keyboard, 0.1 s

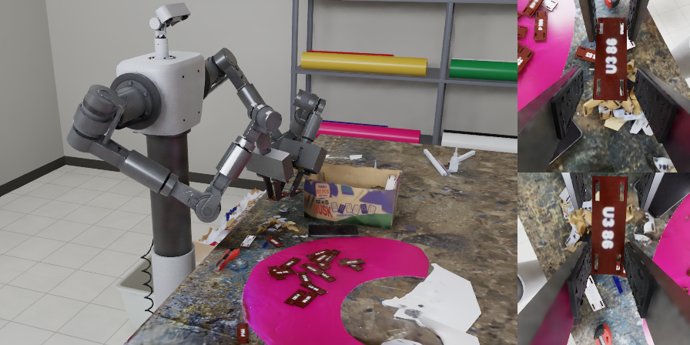R 52 720 1760, 18 95 24, 76 2 -65, 27. L 91 724 1800, -38 81 -44, -74 1 67, 43. Camera 868, 0 34 94, 100 0 0

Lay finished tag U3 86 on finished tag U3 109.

R> x11 L> x3
